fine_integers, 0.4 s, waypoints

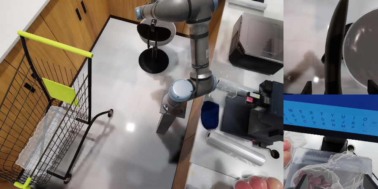R 380 -385 411, 48 1 -88, 1 -100 0, 87. L -259 943 -17, 0 0 -100, 4 100 0, 88. Camera -113 -96 1048, -9 39 -92, 97 23 0
37967,-38501,41142,-30412,-199,-7785,8708,-25879,94335,-1717,618,31408,30,8760

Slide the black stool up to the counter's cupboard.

37967,-38504,41144,-30413,-198,-7786,8715,-24432,94292,-2028,2391,31392,19,8753
